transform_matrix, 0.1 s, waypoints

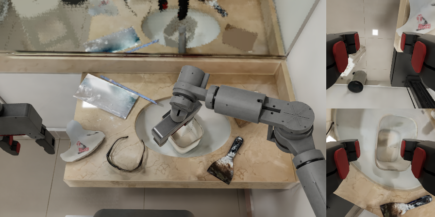R 500 -65 44, 28 2 -96, 63 -76 17, 106. L 384 436 130, 0 1 -100, 0 -100 -1, 106. Camera -12 -25 1155, 48 0 -88, 1 -100 1
right matrix: 0.725 0.631 0.276 0.500 0.653 -0.757 0.016 -0.065 0.219 0.168 -0.961 0.044; gripper: 0.106
left matrix: 1.000 0.004 0.001 0.384 0.004 -1.000 0.006 0.436 0.001 -0.006 -1.000 0.130; gripper: 0.106

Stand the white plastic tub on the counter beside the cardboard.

right matrix: 0.758 0.611 0.227 0.491 0.619 -0.784 0.043 -0.065 0.205 0.108 -0.973 0.040
left matrix: 1.000 0.005 0.002 0.384 0.005 -1.000 0.007 0.436 0.002 -0.007 -1.000 0.130
